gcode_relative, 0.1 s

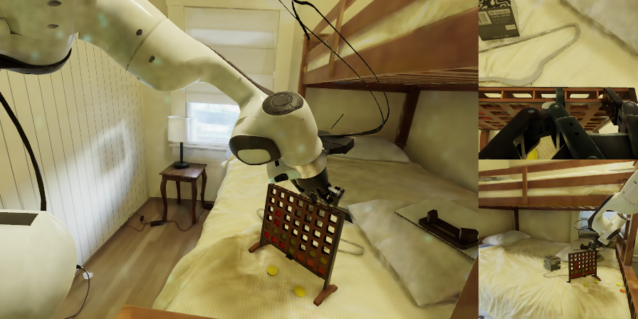R 636 -202 354, 60 -20 -77, -31 -95 0, 44. Camera 30 -280 641, 83 47 -30, 51 -86 5

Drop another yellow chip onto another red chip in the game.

G91 G1 X-0.3 Y0.4 Z0.7 A0.0 B0.1 C0.2 S44.4
